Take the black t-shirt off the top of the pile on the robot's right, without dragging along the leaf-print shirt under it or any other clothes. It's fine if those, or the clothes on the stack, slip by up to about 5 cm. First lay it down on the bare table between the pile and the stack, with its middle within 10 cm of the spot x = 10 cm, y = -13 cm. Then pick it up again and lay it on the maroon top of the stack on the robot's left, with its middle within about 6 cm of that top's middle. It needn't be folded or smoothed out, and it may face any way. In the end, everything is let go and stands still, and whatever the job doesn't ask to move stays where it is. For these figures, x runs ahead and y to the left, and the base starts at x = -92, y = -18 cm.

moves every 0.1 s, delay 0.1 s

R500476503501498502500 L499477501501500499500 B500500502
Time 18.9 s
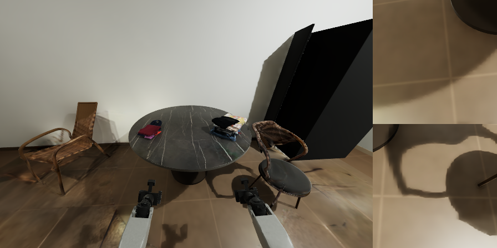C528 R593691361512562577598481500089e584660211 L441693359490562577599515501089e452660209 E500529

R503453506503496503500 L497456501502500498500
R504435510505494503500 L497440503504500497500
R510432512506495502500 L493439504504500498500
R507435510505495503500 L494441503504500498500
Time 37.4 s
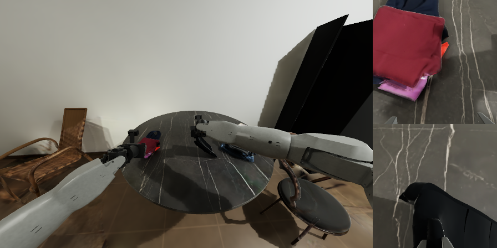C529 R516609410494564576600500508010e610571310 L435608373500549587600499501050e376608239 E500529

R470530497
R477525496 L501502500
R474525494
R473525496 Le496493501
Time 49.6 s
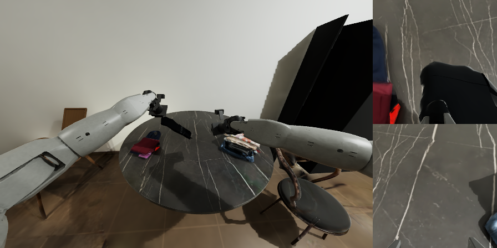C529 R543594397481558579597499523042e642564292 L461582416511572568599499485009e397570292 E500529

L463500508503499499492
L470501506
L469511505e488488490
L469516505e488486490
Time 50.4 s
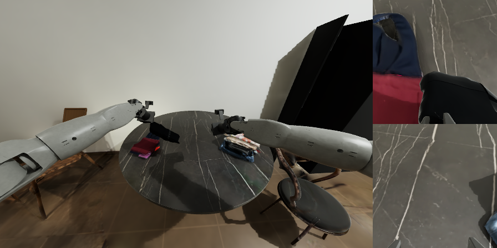C529 R543594397481558579597499523042e642564292 L440591420512571569599499485009e388565285 E500529

L464516505e491492492
L472509504
L469504506
L471508507
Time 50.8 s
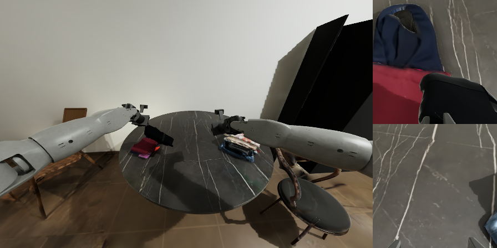C529 R543594397481558579597499523042e642564292 L430597421511572569599499485009e386564282 E500529

L467518506
L474516503
L473518502
L473523503e498502497
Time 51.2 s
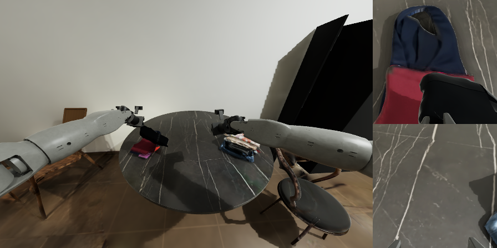C529 R543594397481558579597499523042e642564292 L421601423511571570599500485009e385564281 E500529

L471527504
L476518503
L477515504
L477518505
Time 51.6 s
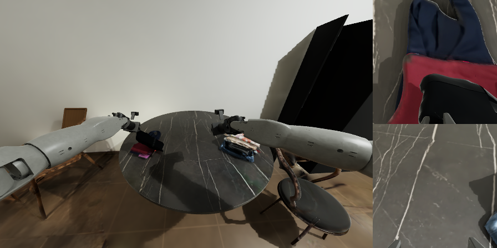C529 R543594397481558579597499523042e642564292 L412610424511571569599500485009e384566280 E500529

L473528504
L471536503
L476538502e505520502
L482532503e506520503
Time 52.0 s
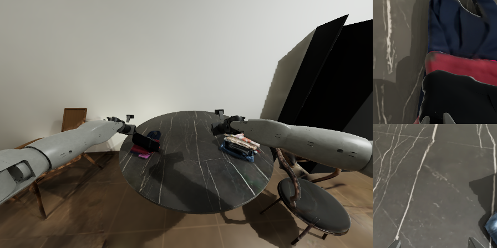C529 R543594397481558579597499523042e642564292 L402618426511570571599499485009e384568280 E500529

L484536501
L483542500
L487531500
L489536497497500501492
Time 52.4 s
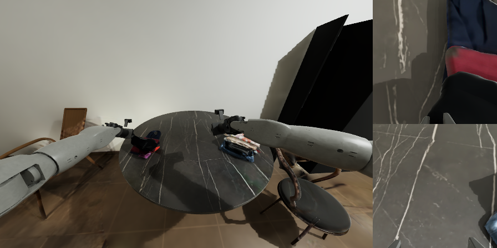C529 R543594397481558579597499523042e642564292 L395627428511568572599499485009e387574281 E500529

L491537498
L494523501499500501536
L496513499498499502536e504510501
L498507497498499501529e501507499
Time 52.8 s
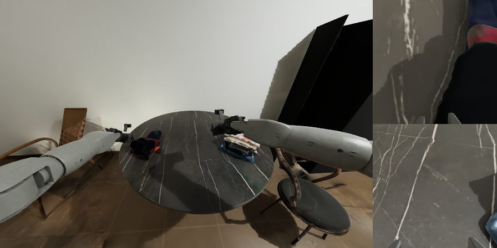C529 R543594397481558579597499523042e642564292 L392636428512570571599499485025e389577283 E500529

L499507497499500500508
L499508497
L498506498
L499503499
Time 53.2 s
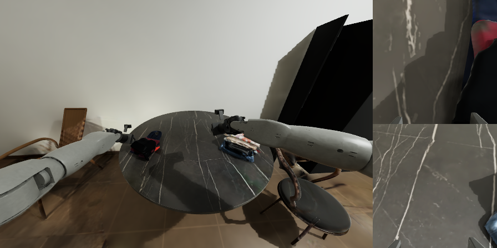C529 R543594397481558579597499523042e642564292 L392637428511570571599500485043e389579282 E500529

L496479494
L493455489
L489438484
L481426485503499500500
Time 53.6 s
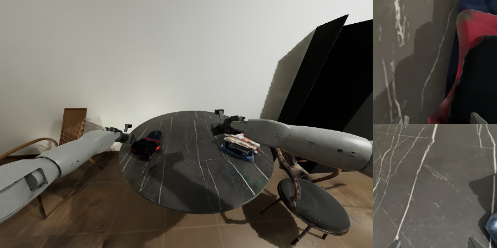C529 R543594397481558579597499523042e642564292 L394632424513573568599499483043e385576279 E500529

L480429480503498500500
L482437475
L490460484
L492483494
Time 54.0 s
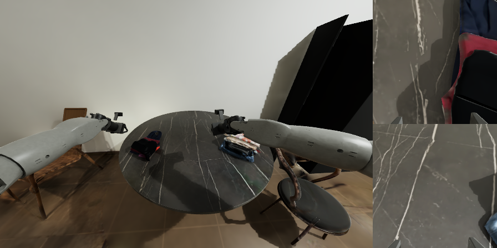C529 R543594397481558579597499523042e642564292 L388606416512571570599499484043e377568271 E500529

L496498500
L501502500
hold
L501498501
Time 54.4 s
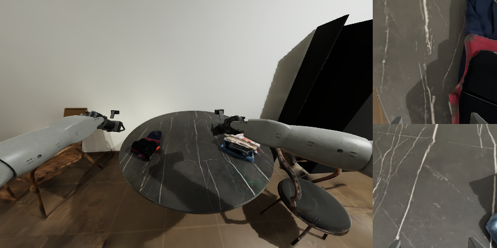C529 R543594397481558579597499523042e642564292 L386604415511570570599499486043e376566269 E500529

L500498501
hold
hold
hold
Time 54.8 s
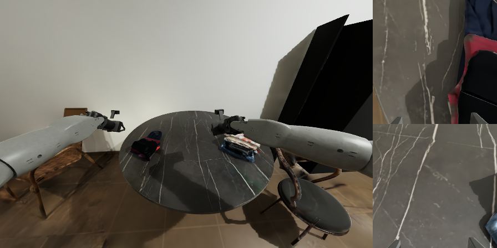C529 R543594397481558579597499523042e642564292 L386604415511570570599499485043e376566269 E500529

hold
hold
hold
hold
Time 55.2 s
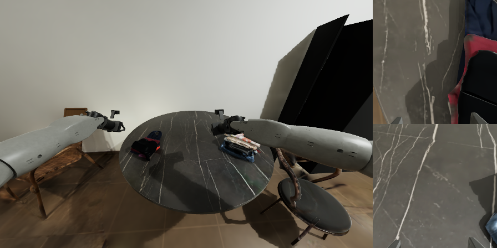C529 R543594397481558579597499523042e642564292 L386604415511570570599499485043e376566269 E500529

hold
hold
hold
hold
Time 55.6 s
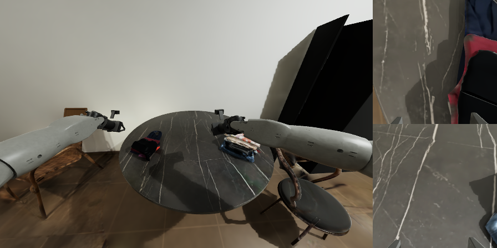C529 R543594397481558579597499523042e642564292 L386604415511570570599499485043e376566269 E500529

done
